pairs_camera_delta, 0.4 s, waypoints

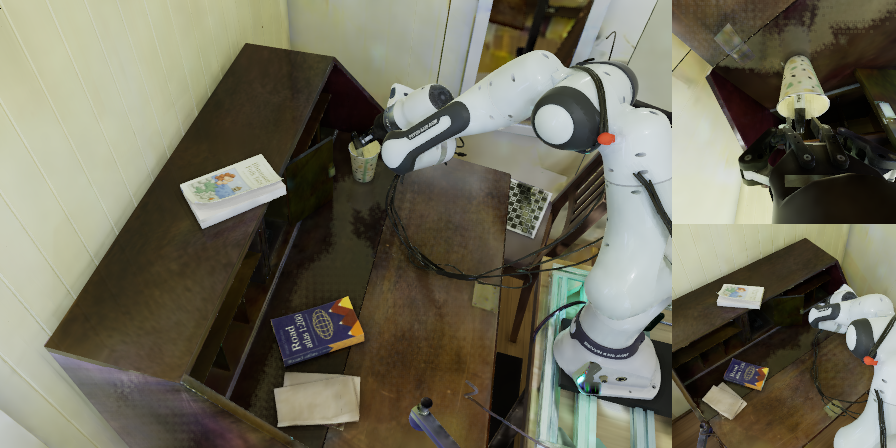R 73 -236 1510, -47 11 88, -71 55 -45, 41. Camera 1137, 0 -64 -77

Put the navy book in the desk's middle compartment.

position x=+26 y=+6 z=-60 rotation rx=+0.2 ry=+1.3 rz=-4.7 grip=+29
